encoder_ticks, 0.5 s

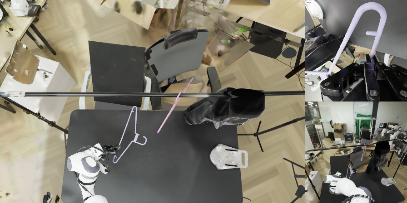R joints 13 15 12 -111 -59 115 65, 631 102 319, 37 -64 -67, 28 76 -58, 7. Camera 464 -125 1926, 29 1 -96, 5 -100 0
2196,2222,2190,784,1373,3358,2787,7

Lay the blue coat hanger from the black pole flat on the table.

2172,2278,2179,766,1393,3486,2893,0
